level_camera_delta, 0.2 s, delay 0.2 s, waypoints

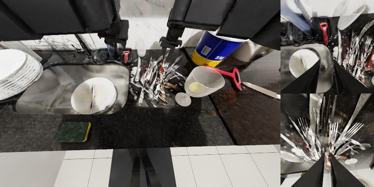R 144 283 392, -8 98 -19, 93 0 -37, 14. L -88 202 364, 3 90 43, 100 0 -8, 36. Base. Camera 357, 1 87 50, 100 -1 0

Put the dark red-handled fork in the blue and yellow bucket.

R513472502500499501493 L500500500499500500501 B500500500
